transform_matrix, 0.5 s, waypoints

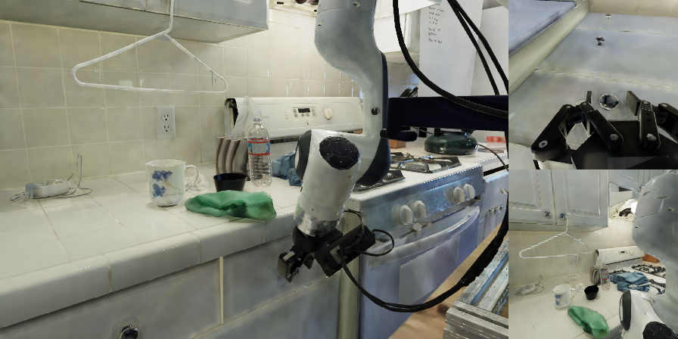R 425 102 -136, 42 -24 -88, 10 97 -21, 60. Camera -28 669 249, 71 -67 -20, -69 -73 0
matrix: -0.903 0.099 0.419 0.425 -0.002 0.972 -0.235 0.102 -0.430 -0.213 -0.877 -0.136; gripper: 0.060

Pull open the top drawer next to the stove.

matrix: -0.907 0.102 0.409 0.425 0.005 0.973 -0.233 0.102 -0.421 -0.209 -0.883 -0.134; gripper: 0.007
